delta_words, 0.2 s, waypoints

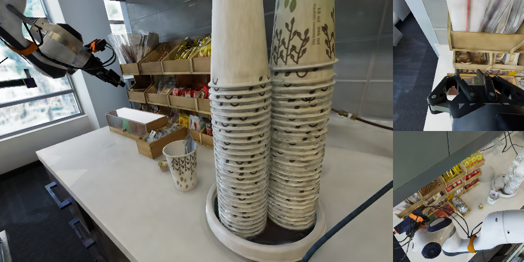R -377 101 917, 44 71 55, 78 0 -62, 56. Camera 331, -4 38 92, 99 11 0

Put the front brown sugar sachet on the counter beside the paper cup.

R right 11 down 6 away 12 tipaway 0 close 1
